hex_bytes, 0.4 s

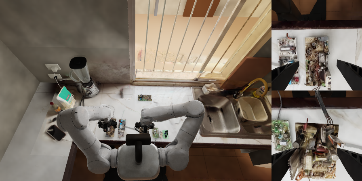R 80 1152 391, -1 100 1, -100 -1 3, 78. L -213 1139 385, 0 100 -6, -100 0 3, 89. Camera 1229, 1 83 55, 100 -1 0

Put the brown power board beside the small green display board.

83A7FAA8781B7FD7F77B9800800800800800800000
